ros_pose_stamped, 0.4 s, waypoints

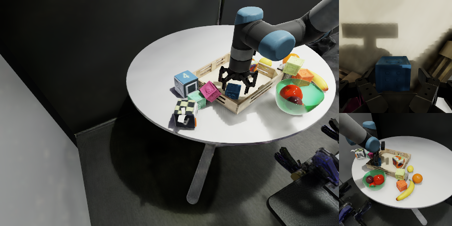R 580 78 46, 0 -1 -100, -75 -66 1, 74. Camera 134 537 561, 65 -24 -72, -43 -90 -10
pose: {position: {x: 0.5799, y: 0.0776, z: 0.0459}, orientation: {x: 0.911, y: -0.413, z: -0.001, w: 0.003}}
gripper: {position: 0.0743}

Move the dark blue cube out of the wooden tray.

pose: {position: {x: 0.5804, y: 0.0771, z: 0.0414}, orientation: {x: 0.911, y: -0.413, z: 0.000, w: 0.003}}
gripper: {position: 0.0705}
